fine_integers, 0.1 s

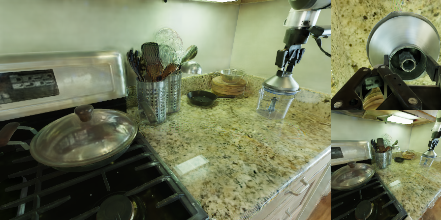R 564 -241 192, 0 -1 -100, 1 100 -1, 56. Camera 197 504 366, 79 -42 -45, -47 -88 0
56425,-24130,19181,172,31372,-138,5598

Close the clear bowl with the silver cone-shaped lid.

57011,-23972,18430,69,31467,-59,1520
